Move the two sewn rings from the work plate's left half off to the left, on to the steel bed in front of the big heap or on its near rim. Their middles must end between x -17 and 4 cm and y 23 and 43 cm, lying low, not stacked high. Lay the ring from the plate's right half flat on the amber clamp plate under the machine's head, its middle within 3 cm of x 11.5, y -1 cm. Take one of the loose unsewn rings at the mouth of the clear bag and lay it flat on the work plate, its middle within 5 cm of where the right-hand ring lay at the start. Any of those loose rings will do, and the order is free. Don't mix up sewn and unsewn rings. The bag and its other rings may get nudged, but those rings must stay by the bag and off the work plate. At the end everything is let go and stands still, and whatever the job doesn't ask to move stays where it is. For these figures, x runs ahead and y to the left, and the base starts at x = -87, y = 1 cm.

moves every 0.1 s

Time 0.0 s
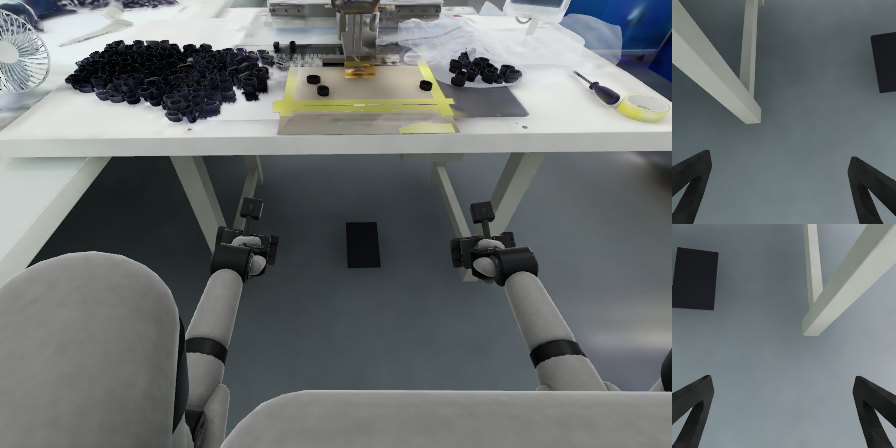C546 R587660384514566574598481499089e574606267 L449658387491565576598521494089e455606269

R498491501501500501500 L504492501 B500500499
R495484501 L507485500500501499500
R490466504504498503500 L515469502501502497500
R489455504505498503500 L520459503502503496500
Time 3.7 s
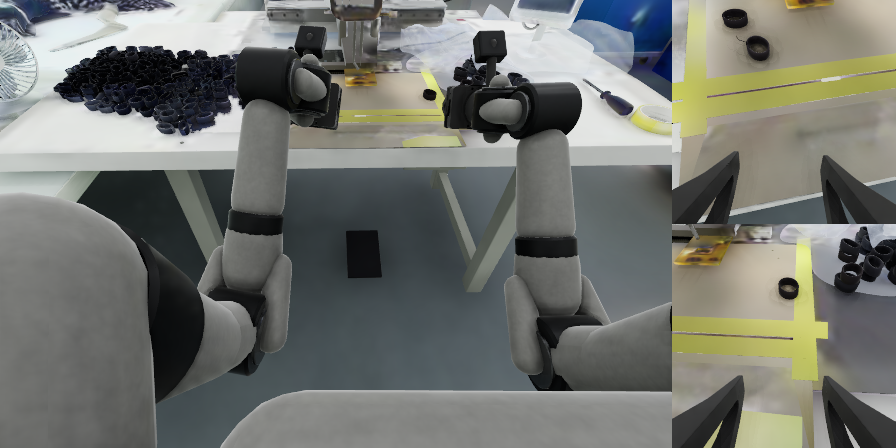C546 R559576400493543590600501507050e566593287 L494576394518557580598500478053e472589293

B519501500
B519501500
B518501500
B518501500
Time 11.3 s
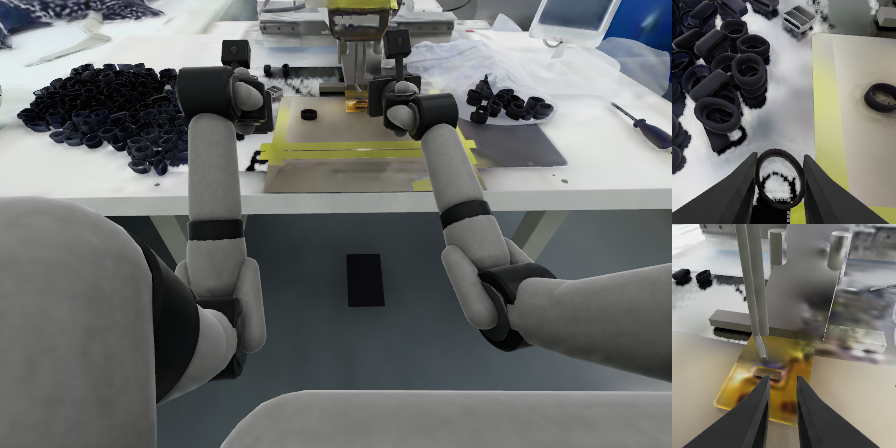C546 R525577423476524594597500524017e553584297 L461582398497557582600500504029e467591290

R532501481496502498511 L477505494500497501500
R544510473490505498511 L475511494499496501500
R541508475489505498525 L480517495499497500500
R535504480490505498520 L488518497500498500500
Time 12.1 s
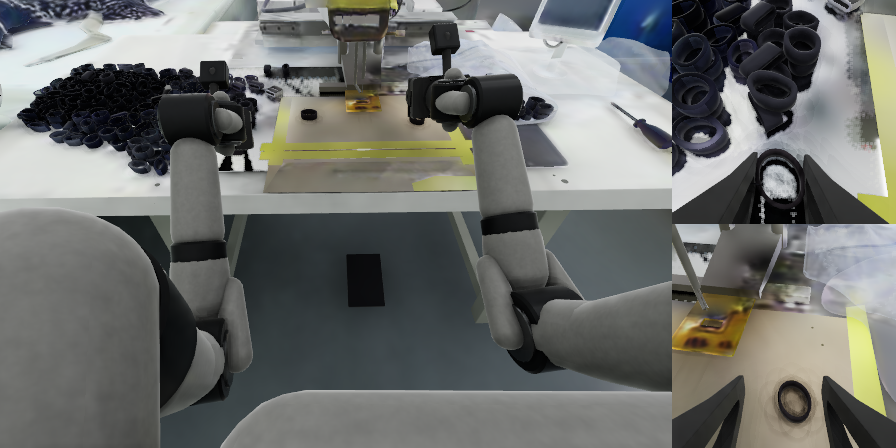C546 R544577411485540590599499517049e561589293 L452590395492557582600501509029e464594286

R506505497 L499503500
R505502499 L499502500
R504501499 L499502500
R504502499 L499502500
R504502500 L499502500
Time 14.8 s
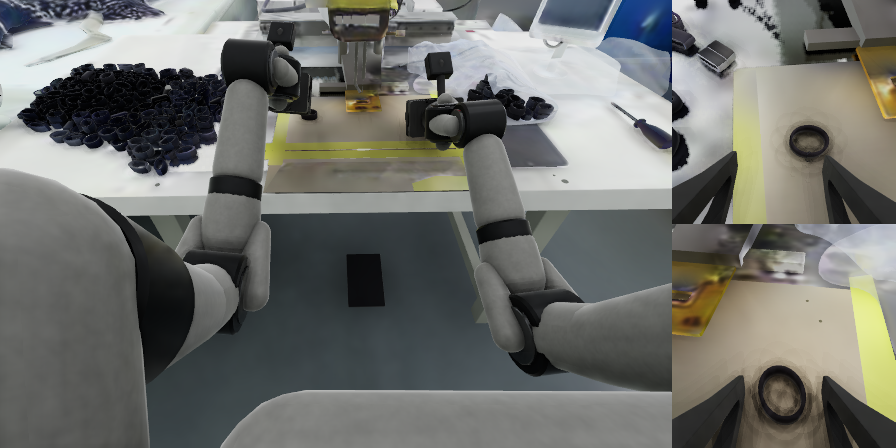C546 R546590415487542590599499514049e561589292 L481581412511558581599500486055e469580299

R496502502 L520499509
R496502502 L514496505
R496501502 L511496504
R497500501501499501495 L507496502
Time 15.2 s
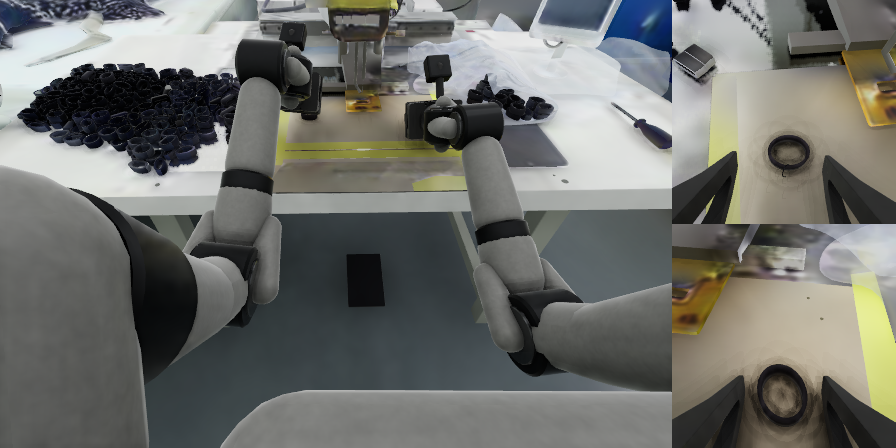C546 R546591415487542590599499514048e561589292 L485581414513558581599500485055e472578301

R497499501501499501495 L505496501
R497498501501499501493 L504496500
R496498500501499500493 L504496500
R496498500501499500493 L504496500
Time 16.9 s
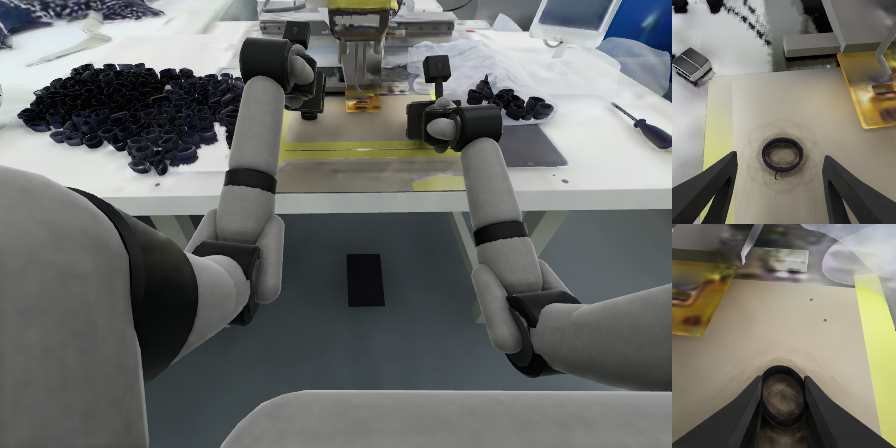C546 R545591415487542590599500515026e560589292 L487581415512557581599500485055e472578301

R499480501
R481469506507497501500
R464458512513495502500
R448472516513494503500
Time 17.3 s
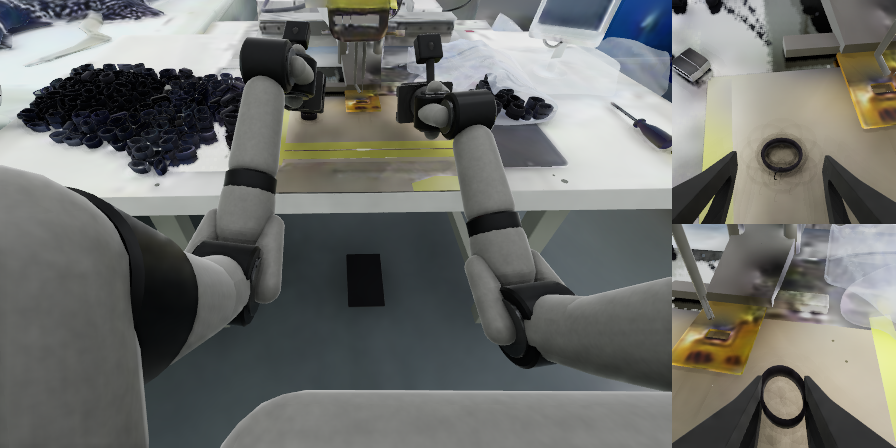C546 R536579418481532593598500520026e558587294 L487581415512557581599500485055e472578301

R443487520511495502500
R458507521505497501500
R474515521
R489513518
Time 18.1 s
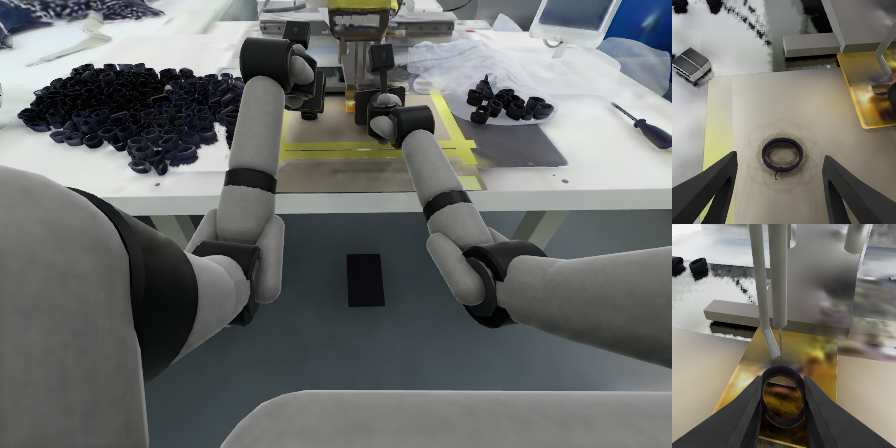C546 R519587430477525594597500524026e548578301 L487581415512557581599500485055e472578301

R500503505
R501500503
hold
hold
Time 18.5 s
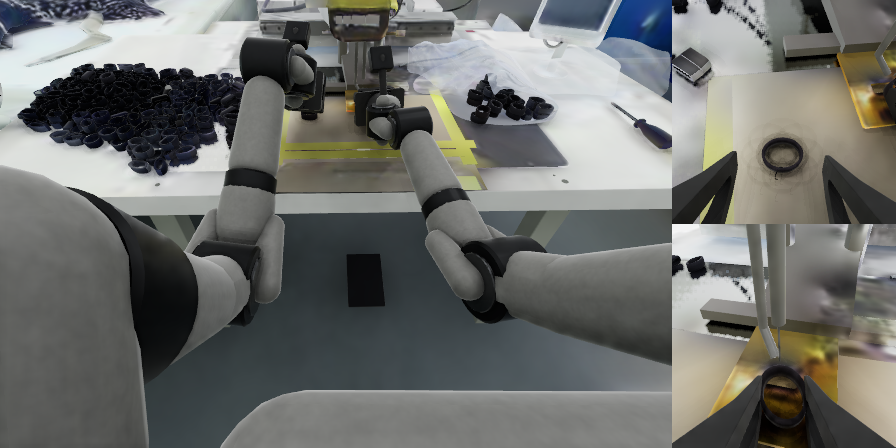C546 R519587431477525594597500523026e548576301 L487581415512557581599500485055e472578301

hold
R500500501500500500516
R500499501500500500516
R500500500500500500510
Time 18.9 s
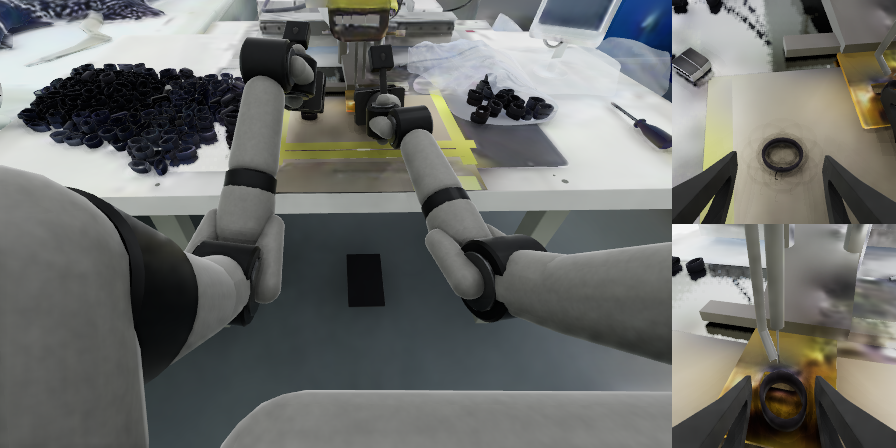C546 R519587431478525594597500523040e548577301 L487581415512557581599500485055e472578301

hold
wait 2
R502496492 L500500501
R504491484 L500501503
R516485471 L500504504
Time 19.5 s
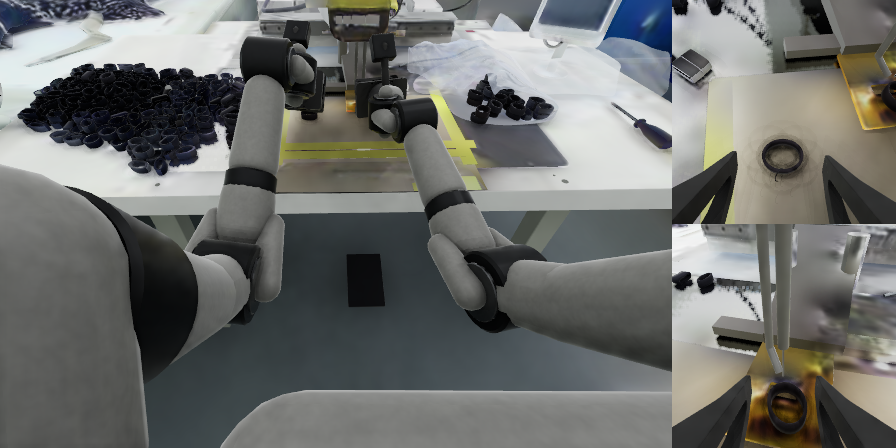C546 R519580427476522595597500525041e549580299 L487580415512557581599501485055e472578301

R529491461 L501508506
R545498468495508499500 L501512507
R549503478490513499500 L502514507
R551500485489516500506 L503513506
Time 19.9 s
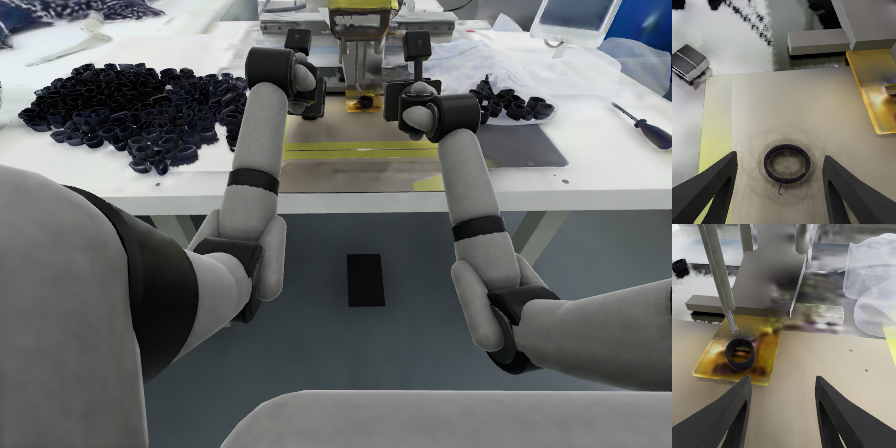C546 R536578416487531594599501513042e554588293 L486585418511557581599501486055e473577301

R552494487490518501506e485498502 L502513506
R549496490489518501505e480493506 L503512505
R546495493489517502500 L503510503
R550497495489517500500 L503507503
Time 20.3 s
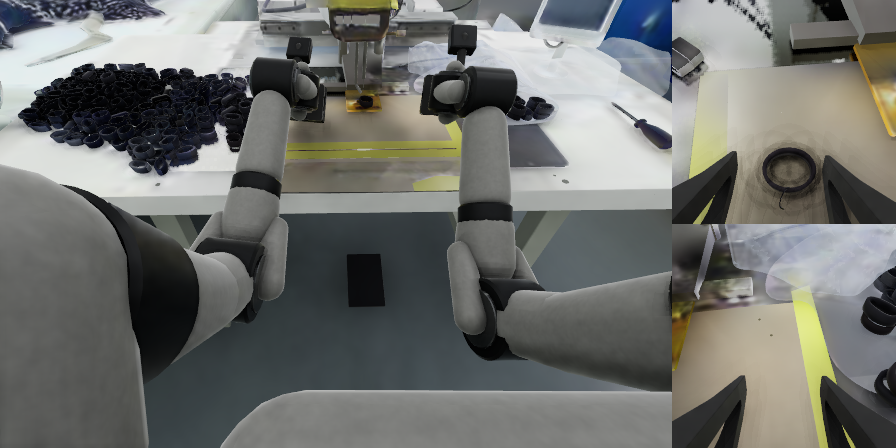C546 R558578412509546588599503488047e550585296 L487588419511557581599501486055e473577301

R550492497490517499500 L503507502
R546493498491515500500e488475516 L503506502
R544494499492513500500e489475515 L503505502
R523502503496506501500 L503505501
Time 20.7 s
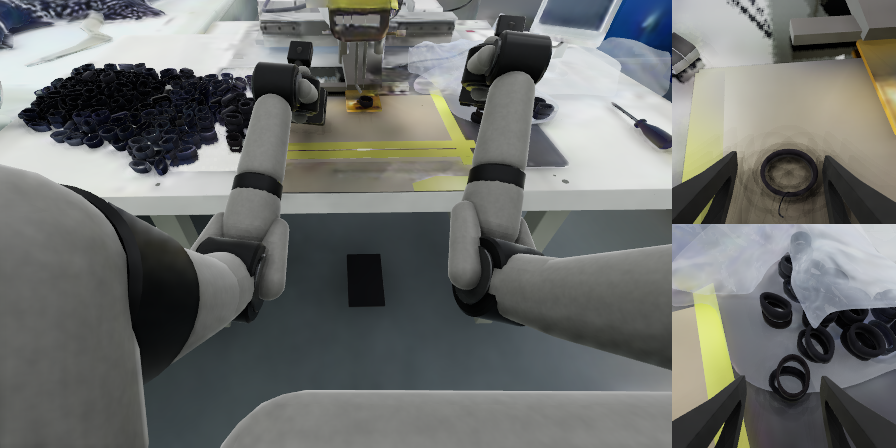C546 R578577411527557578595499468047e547577301 L487590420511557581599501486055e474577301

R508508507 L503504501
R503510506 L503504501
R503510503 L502504501
R501505502e494499500 L502503501500502499495
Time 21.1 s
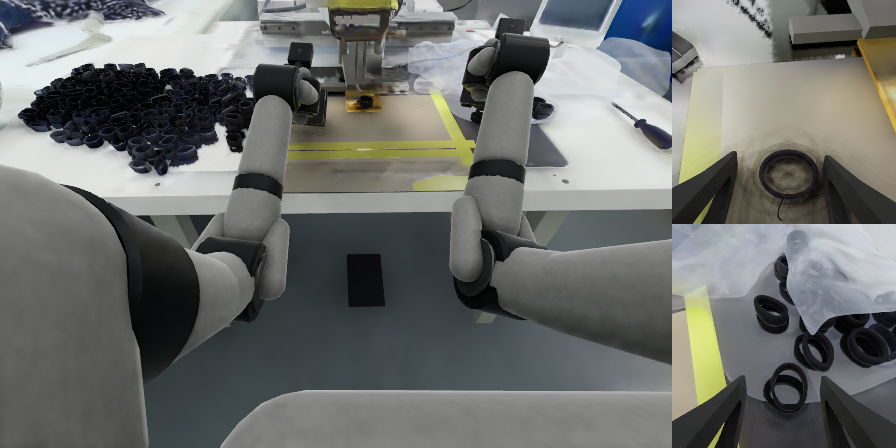C546 R579579413527556578595499468047e547576302 L487591420511557581599501486055e474577302

R501503501e494499500 L502502500500501499495
R498501500 L502502500499501499493
R497501500 L501502500499501500493
L500502500500500500493
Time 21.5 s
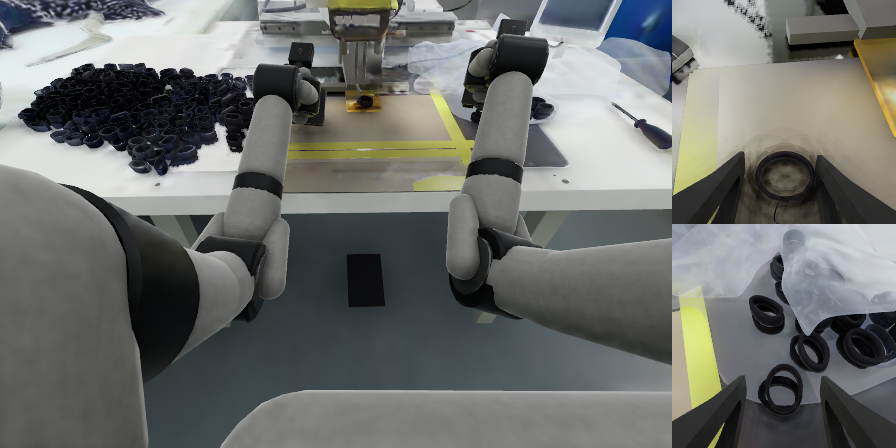C546 R580580413528557578594499467047e546575302 L487591421512557581599501485044e474577302

R498501500 L501502500500500499493
L500501500500500500493
L500500500500500500493
L500500500500500500493
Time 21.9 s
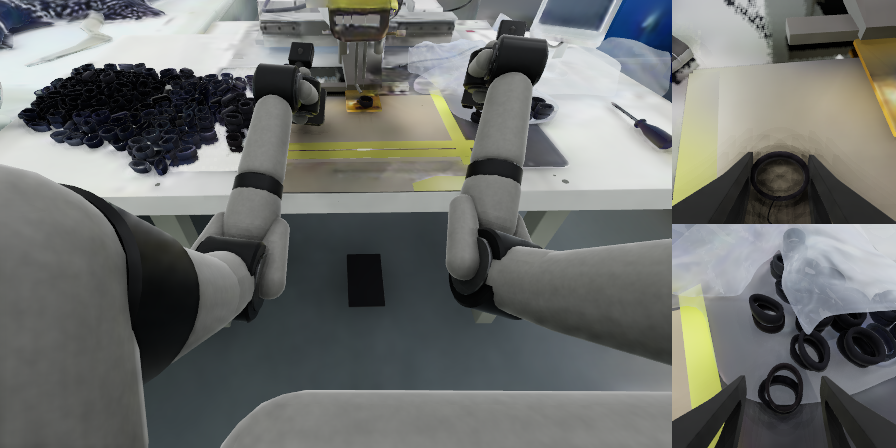C546 R580580413528557578594499467047e546575302 L487591421512557581599501485035e474577302

L500500500500500500493
L500500500500500500493
L500500500500500500495
L500500500500500500507
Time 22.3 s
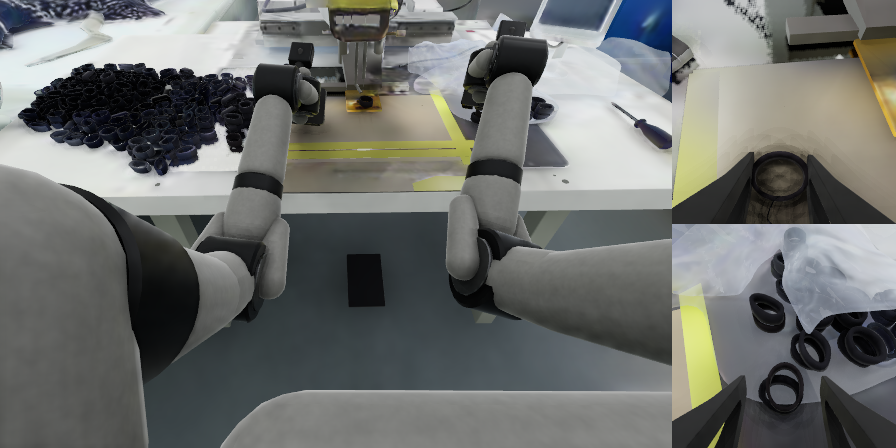C546 R580580413527557578594499467047e546575302 L487591421512557581599501485034e474577302

hold
hold
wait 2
R500501501 L500491498
R501501502 L500483496
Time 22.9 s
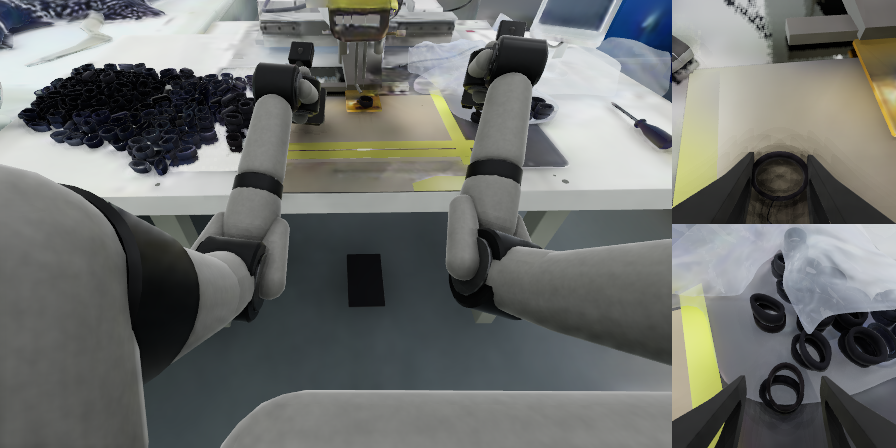C546 R579580413527557578595499467047e546575302 L488590420512557581599501485034e474578301

R501503503 L489474485500497500500
R502505504 L478469475500494500500
R503507503 L461482464500490500500
R503507503 L450502457499488500500
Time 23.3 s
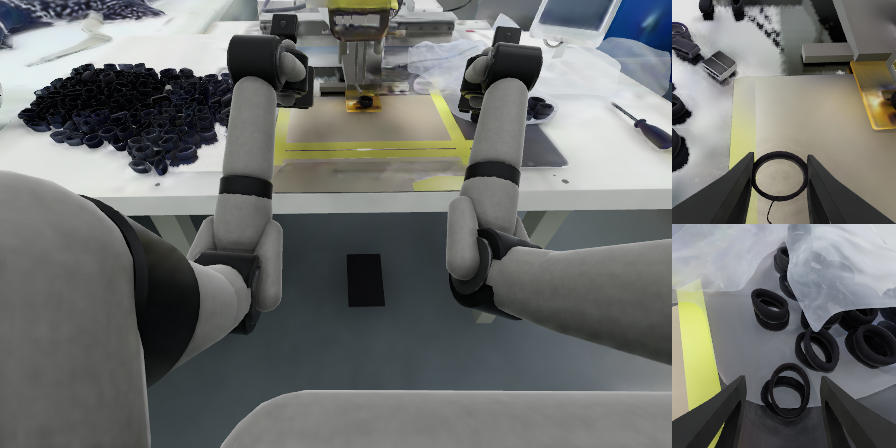C546 R579583414527557578595499468047e546575302 L480577409507555583600500492034e472582298

R503505503 L447515453497487501500
R503505502 L448514453497488501500
R503503502e495498500 L453510455499490500500
R503503502e495498500 L454511457499491501500
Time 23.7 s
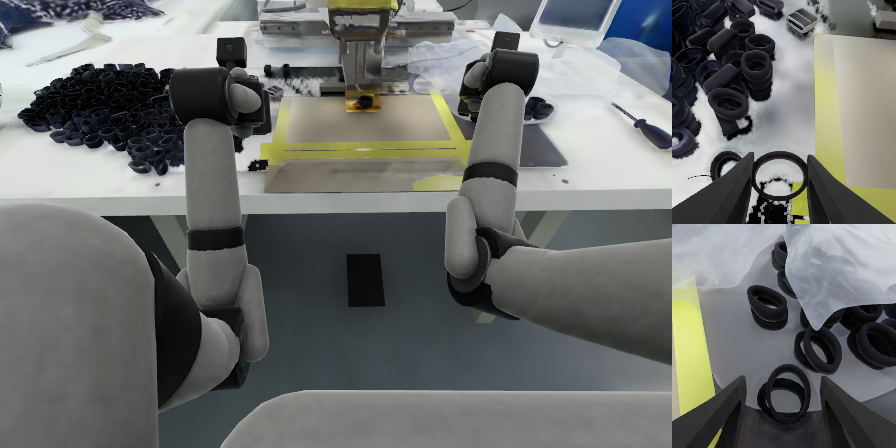C546 R580585415527557578595499468047e546575302 L460580392494556583600499507034e468593288

R501503501 L467519468498495501500
R501502501 L478524479
R502501501 L490520489
R502501501 L493514494
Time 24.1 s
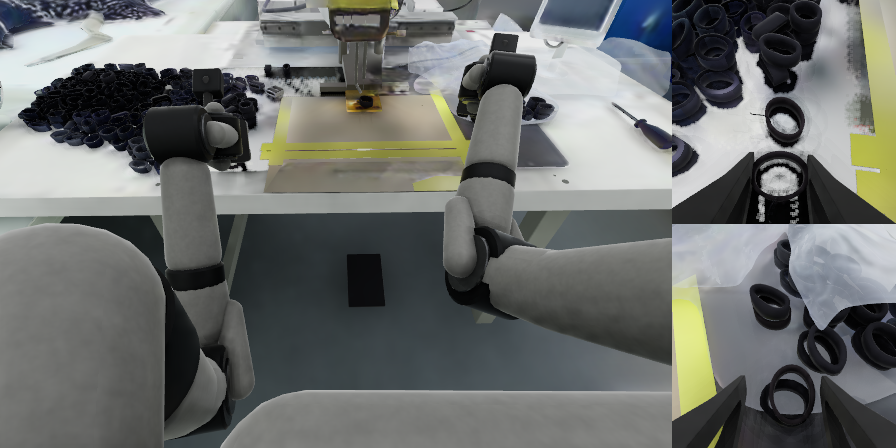C546 R579586416527557578595499468047e545575302 L452589384491558581599500510034e465599280

R502501501 L496508497
R502501501 L496504497
R502500501500500500495 L497502498
R502500501500500500495 L497501499
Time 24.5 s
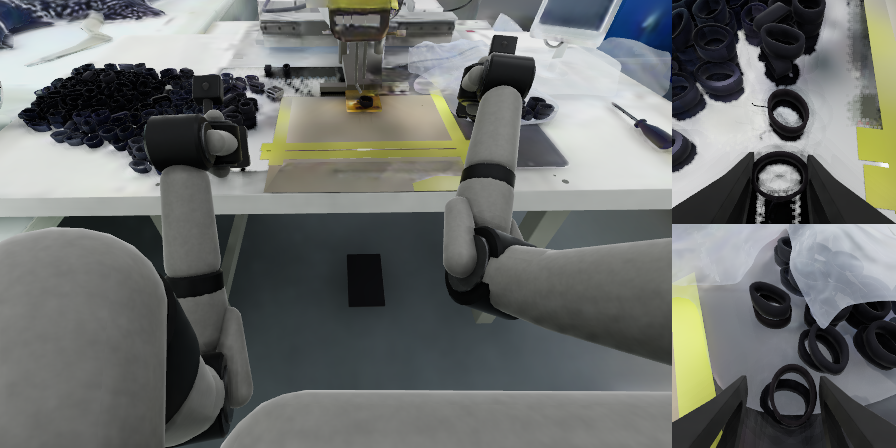C546 R579587416527557578595499468044e545575302 L452590384491557581599500510034e464600278

R503500500500500500493 L498500499
R503500500500500500493 L498499499
R502499500500500500493 L498499499
R502499500500500500493 L498500499
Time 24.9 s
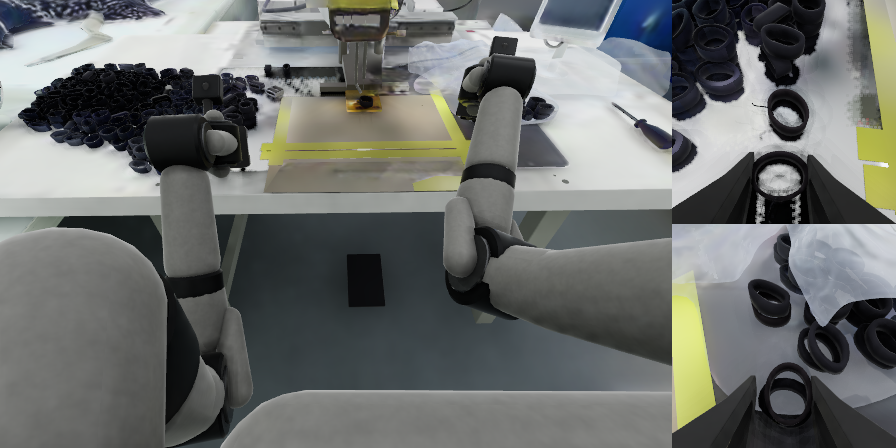C546 R580587416526557578595500468033e545575302 L452590384491557581599500510034e464600278

R501500500500500500493 L498500500
R501500500500500499493
R501499500500500500493
R500499500500500500493
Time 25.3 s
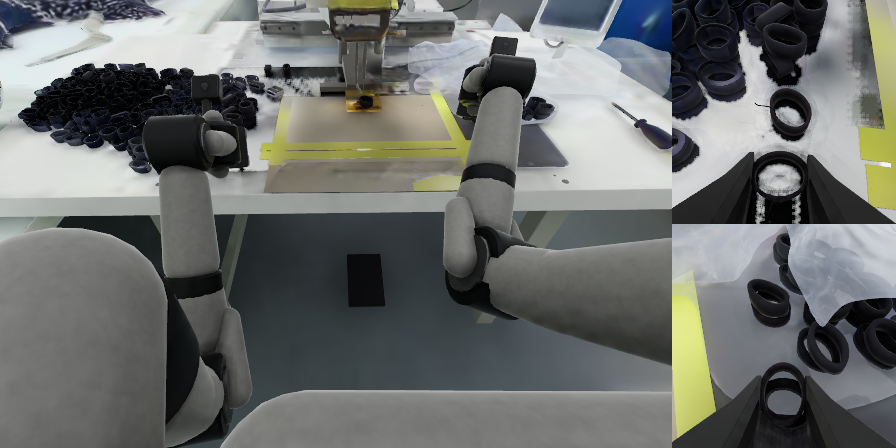C546 R580587416526557578595500468027e545575302 L452590383491557582599500510034e464600278

R500500500500500500495
R500500500500500500495
R500499500500500500507
hold
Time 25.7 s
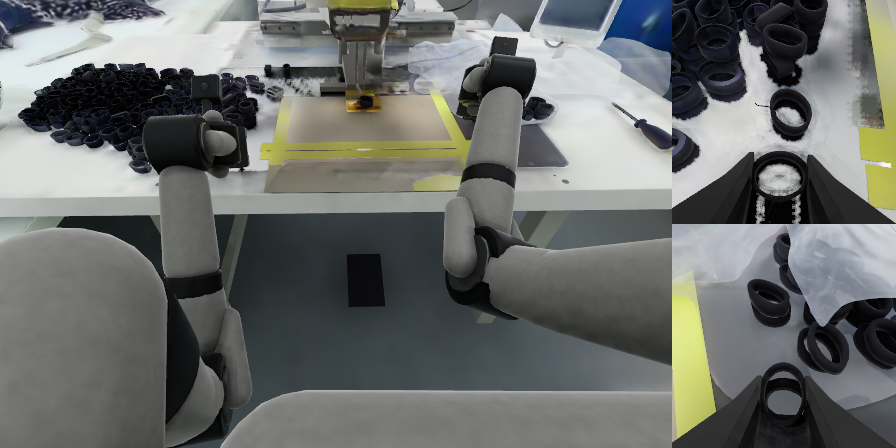C546 R580587416526557578595500468026e545575302 L452590383491557582599500510034e464600278

hold
hold
L500500500500500500516
L500500499500500500516
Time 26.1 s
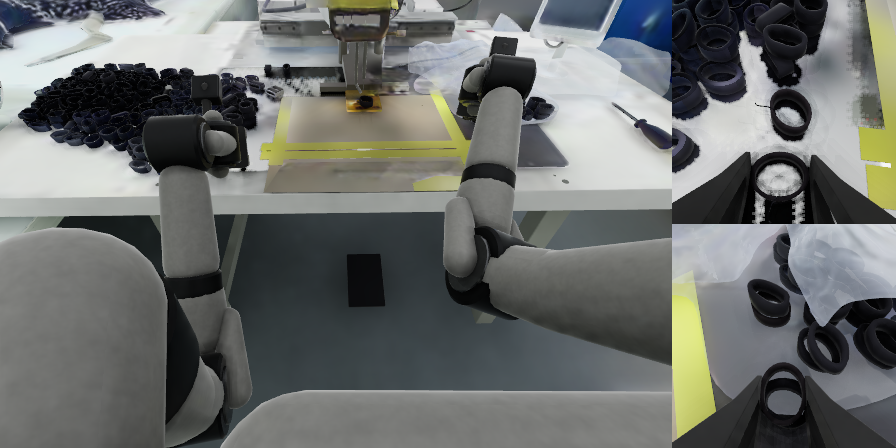C546 R580587416526557578595500468026e545575302 L452590383491557582599500510042e464600278

L500499500500500500510
hold
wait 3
R499493498 L500498500
R498486495500499500500 L500496500
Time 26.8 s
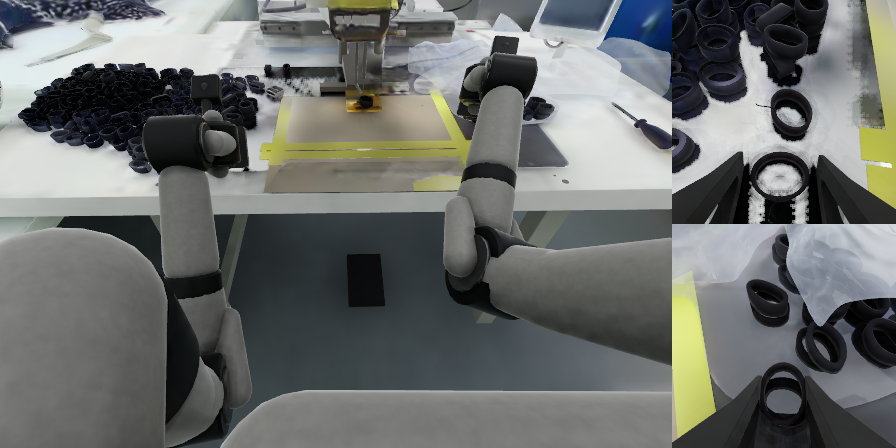C546 R580586415526558577595500468026e546575302 L451590383491557582599500510047e464600278

R487480493501492500500 L500492499
R476479492501485499500 L500488500
R472492492500482499500 L501482501503500500500
R471511492498483499500 L501479501505500500500
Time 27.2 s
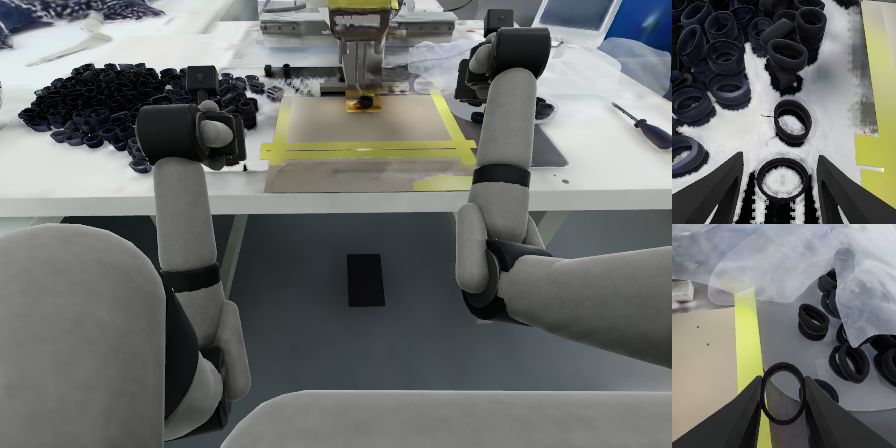C546 R570576413510555583599499488026e550579301 L451586383491556582599501511047e464599280

R469521493498483500500 L501480500505500500500
R468522494498482500500 L501480500504500500500
R478522495499489500500 L502484501503500500500
R486523496499496500500 L502487501503500500500
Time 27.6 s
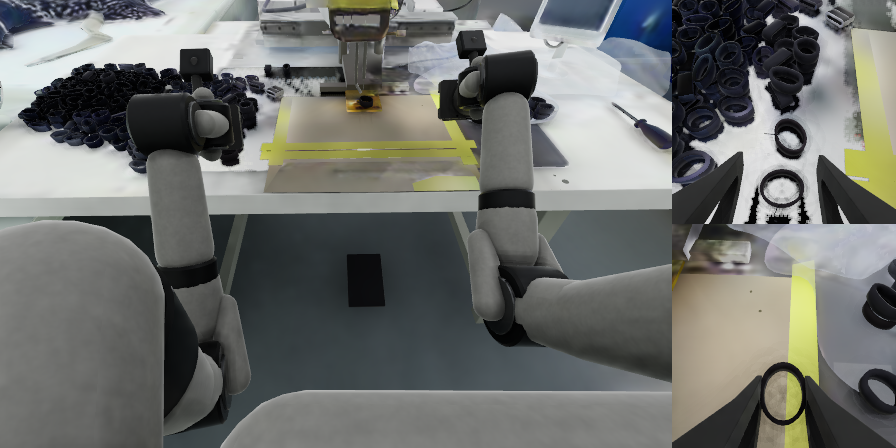C546 R560584411495557582600499507026e555584297 L451579383490552585599501511047e464598281

R490519497 L501492500
R492514498 L501494500
R494508499 L501495500
R495507499 L501495500
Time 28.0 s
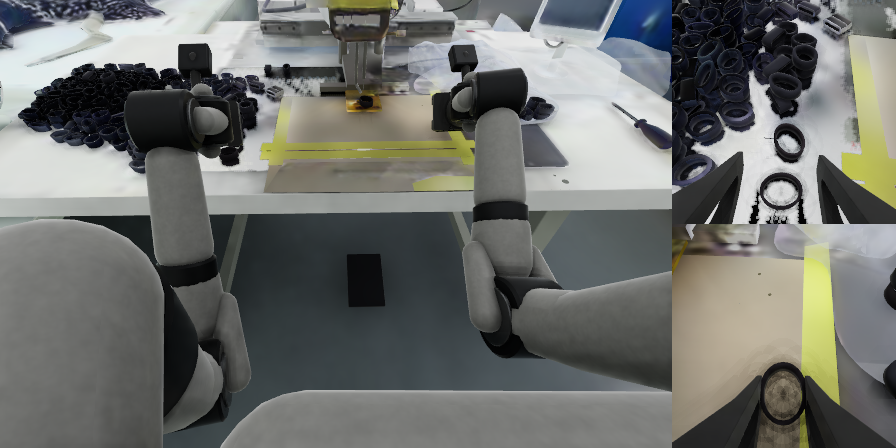C546 R558589411493557582600500508026e555586295 L451578384490551586599501511047e464598281

R497504500 L501496500
R497503500 L501497500
R497502500 L501498499
R498502500
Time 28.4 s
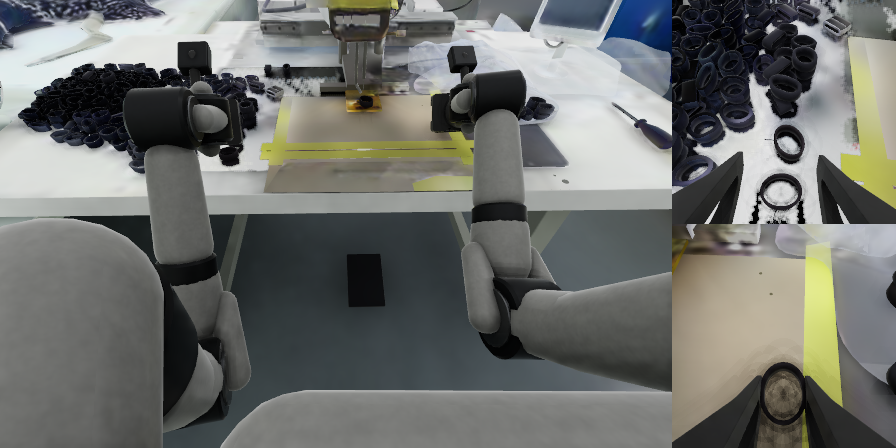C546 R557589411493557582600500508027e554587295 L451577384490551586599501511047e464597282

R498502499
R498502499
R498502500
hold
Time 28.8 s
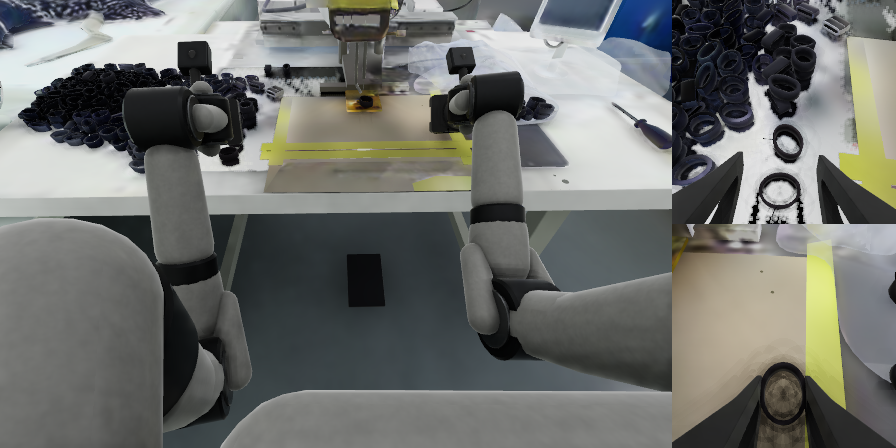C546 R557589411494557582600499508027e554587295 L451577383491551586599500511047e464597282

hold
hold
hold
R500500500500499500516
R500500500500499500516
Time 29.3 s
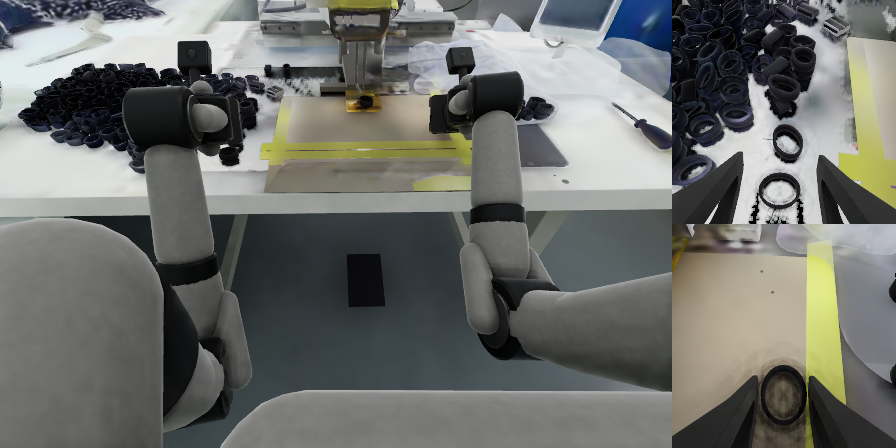C546 R557589411494557582600499508036e554587295 L451577383491551586599500511047e464597282

R499500500500499500510
hold
hold
hold
R501494496
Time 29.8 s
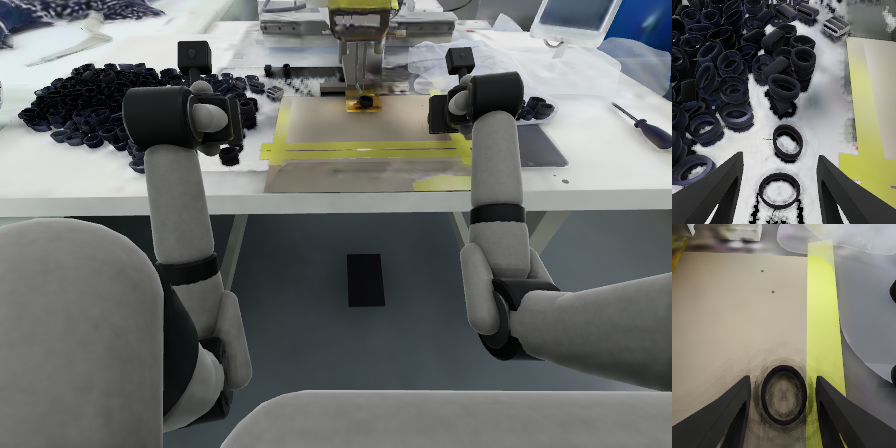C546 R557589411494557582600499508041e554587295 L451577383491551586599500511048e464597282

R501488493
R501477487503500501500
R501472482506500501500
R501475483506500501500
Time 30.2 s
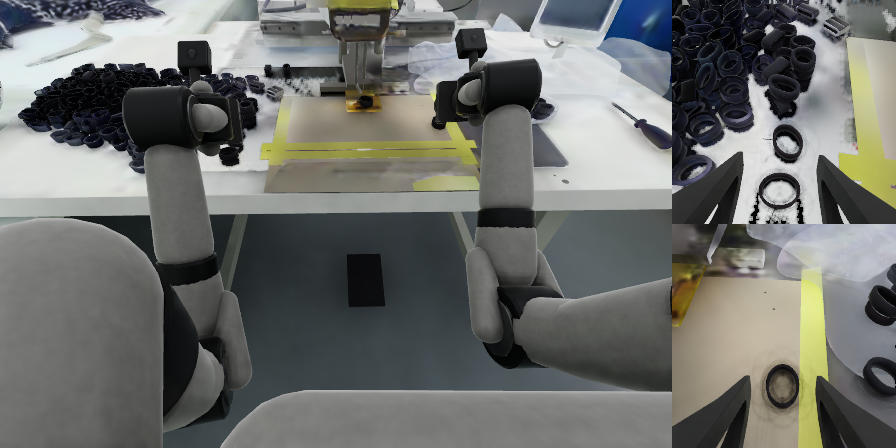C546 R557579406494551586600498508041e555589293 L451577383491551586599500511048e464597282

R501485486503500501500
R500493491
R499496494
R499499497
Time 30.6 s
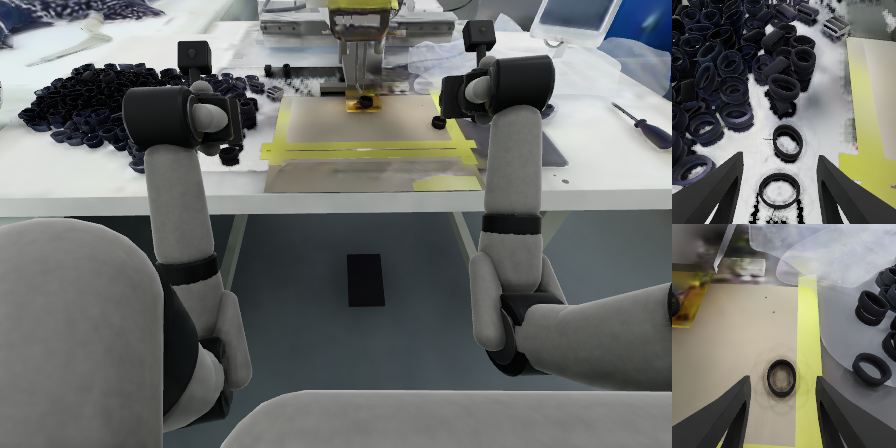C546 R558575403494549587600499507041e556590292 L451577383491551586599500511048e464597282

hold
hold
hold
hold
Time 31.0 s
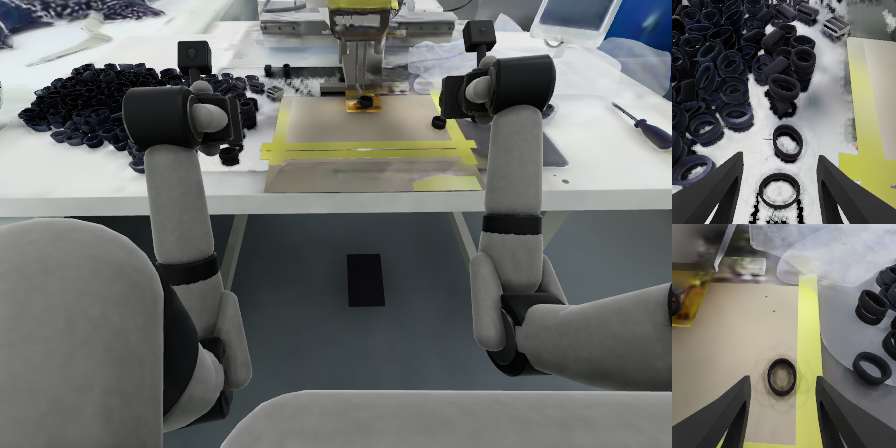C546 R558575402494549587600499507041e556590292 L451577383491551586599500511048e464597282

hold
hold
hold
hold
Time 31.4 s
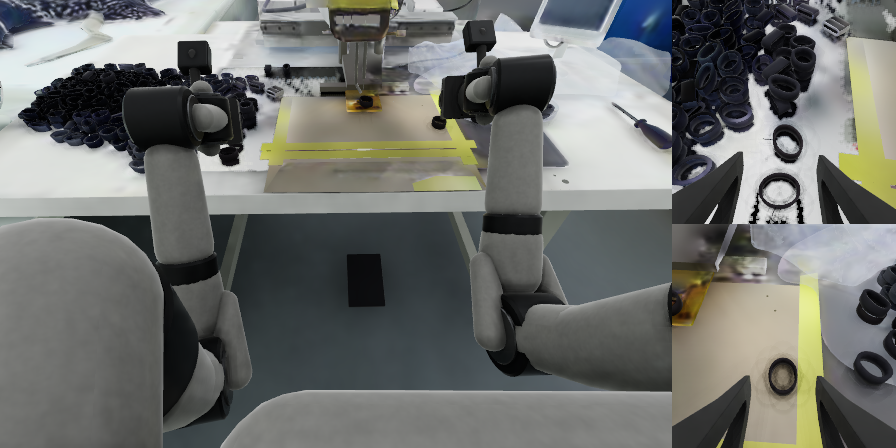C546 R558575402494549587600499508041e556590292 L451577383491551586599500511048e464597282

hold
hold
hold
hold
